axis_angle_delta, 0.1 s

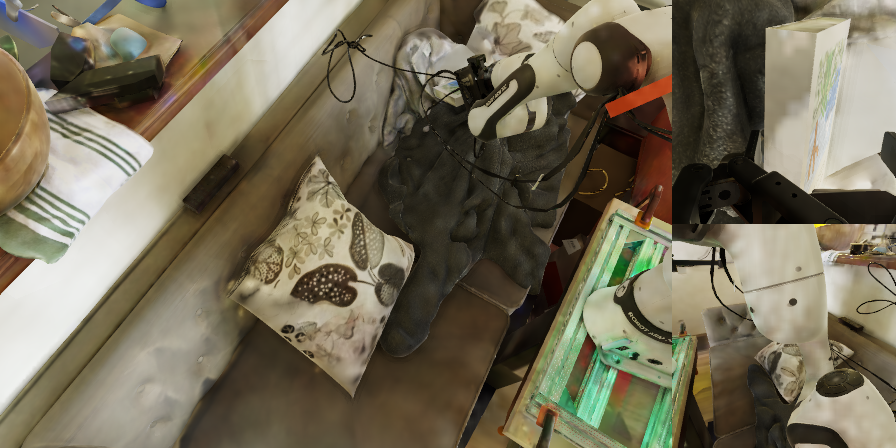R 533 -514 202, 43 -46 -78, 71 -36 60, 87. Camera 340 496 1188, 25 -37 -89, -83 -55 0

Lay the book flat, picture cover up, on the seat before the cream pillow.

position: 0.0 0.0 0.0; gripper: 8.3
